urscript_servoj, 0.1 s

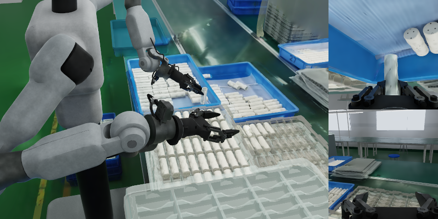R joints 68 -56 -102 137 52 -25 -15, 418 -334 380, 94 25 -23, 26 -97 0, 89. L joints 141 43 -51 -108 89 35 26, 530 189 155, 79 -38 -48, 43 90 -1, 25. Camera 85 -1005 926, 18 80 -57, 98 -21 0
servoj([1.1819, -0.9751, -1.7728, 2.3964, 0.9142, -0.4325, -0.2702]) # right
rq_move(0) # right
servoj([2.4657, 0.7449, -0.8982, -1.8780, 1.5511, 0.6180, 0.4533]) # left
rq_move(184) # left

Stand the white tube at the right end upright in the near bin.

servoj([2.5563, 0.7247, -0.9561, -1.8309, 1.6171, 0.6440, 0.4796]) # left
rq_move(212) # left
